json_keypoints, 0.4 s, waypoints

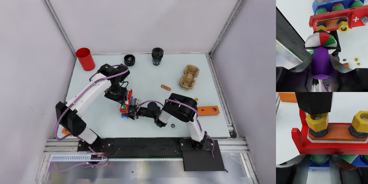R 200 122 69, 20 98 -6, 98 -20 0, 36. L 199 124 214, 1 1 -100, 93 -37 0, 26. Camera -183 30 969, 51 1 -86, 0 -100 -2
{"right": {"points": [176.7, 4.1, 76.1, 172.9, 127.0, 69.2, 227.5, 116.1, 69.2]}, "left": {"points": [198.2, 122.6, 334.4, 220.3, 115.4, 214.5, 177.6, 132.3, 214.4]}}

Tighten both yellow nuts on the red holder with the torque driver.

{"right": {"points": [176.9, 3.9, 76.2, 180.6, 125.3, 69.3, 220.2, 117.4, 69.3]}, "left": {"points": [197.5, 121.1, 329.3, 213.4, 116.4, 209.3, 183.0, 128.5, 209.3]}}
